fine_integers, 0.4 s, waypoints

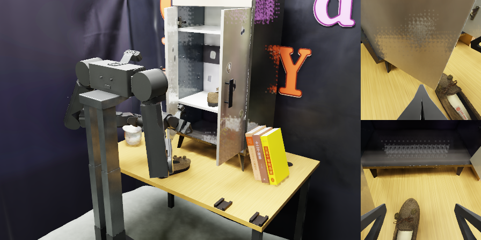R 360 -92 262, 81 -6 -58, -6 -100 3, 99. L 339 92 242, 81 -45 -38, -48 -88 2, 0. Camera -984 -1206 952, 72 61 -34, 65 -76 0
36046,-9215,26241,27477,-579,14200,9894,33924,9184,24194,23179,-5710,15507,0

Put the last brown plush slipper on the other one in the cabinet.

31294,-7232,22465,28115,-1032,13245,9944,37826,9981,26711,21999,-6440,16167,0
